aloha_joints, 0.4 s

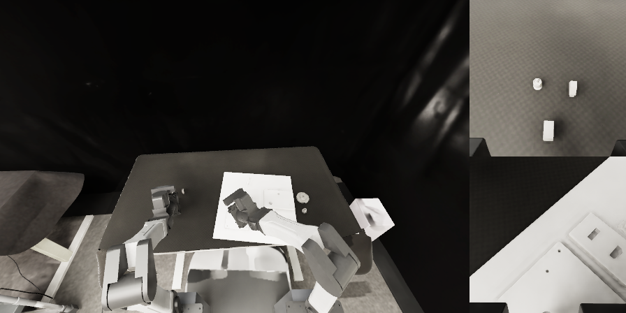R joints 39 100 61 -10 0 0, 329 12 45, 51 41 -76, 62 -78 0, 13. L joints 10 91 43 12 0 0, 399 321 51, 80 14 -59, 17 -98 0, 34. Camera -58 20 865, 70 0 -72, -2 -100 -2
[0.170, 1.584, 0.756, 0.203, -0.006, 0.002, 0.46, 0.673, 1.749, 1.066, -0.173, -0.001, 0.001, 0.17]

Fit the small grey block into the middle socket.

[0.182, 1.697, 0.858, 0.249, 0.033, 0.031, 0.47, 0.673, 1.765, 1.054, -0.146, -0.003, -0.003, 0.00]
